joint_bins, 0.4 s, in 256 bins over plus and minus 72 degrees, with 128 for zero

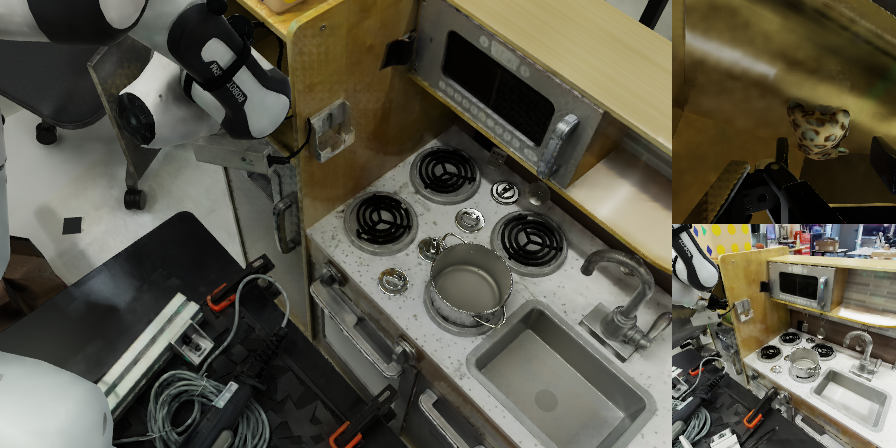R joints 40 36 -3 -118 -149 146 147, 561 370 284, 80 24 -54, -44 86 -27, 59. Camera 137 -292 1084, 34 42 -84, 78 -62 0

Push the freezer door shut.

128 128 128 128 128 128 128 178
